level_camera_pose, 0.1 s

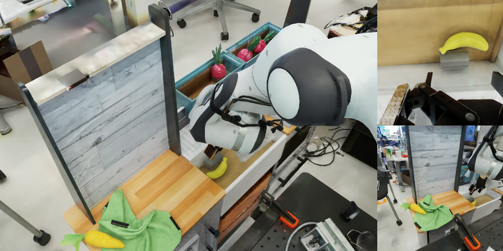R 103 900 662, -17 97 17, -74 -1 -68, 85. Camera 910, 0 76 65, 100 0 0
R526725415483597517426499432085

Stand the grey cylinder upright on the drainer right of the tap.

R526728417483597517429500429085
